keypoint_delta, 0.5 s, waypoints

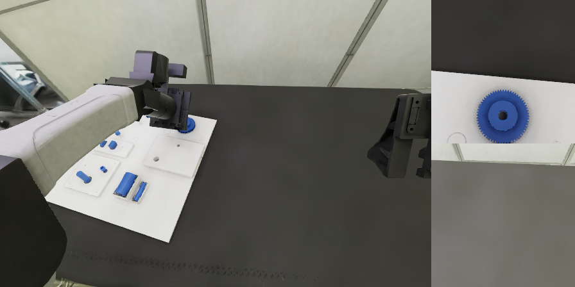R 261 288 165, 2 65 76, 100 0 -3, 73. L -141 461 381, 12 80 59, 98 0 -21, 50. Camera 526, -5 82 57, 100 6 0

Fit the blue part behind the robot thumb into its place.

R500500500496501500505501500 L507504526493499503501498500
